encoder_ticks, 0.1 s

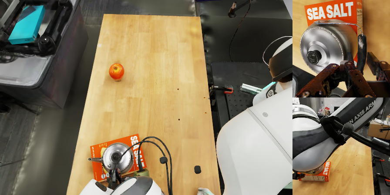R joints 46 48 -14 -76 -14 113 30, 611 342 128, 9 -41 -91, -20 88 -42, 26. Camera 517 366 809, 3 -44 -90, -100 -6 0
2574,2599,1892,1185,1893,3331,2391,26

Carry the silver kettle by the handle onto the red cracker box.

2582,2580,1894,1212,1896,3284,2386,27
